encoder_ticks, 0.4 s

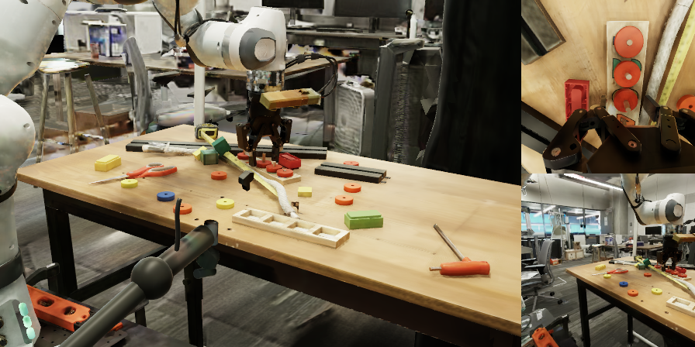R joints -4 36 2 -90 -1 125 -71, 698 -25 26, 0 0 -100, -93 36 0, 56. Camera -446 -809 437, 78 54 -30, 57 -82 0
2001,2455,2075,1028,2038,3468,1242,56

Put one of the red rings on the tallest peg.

2001,2455,2074,1028,2038,3468,1242,15
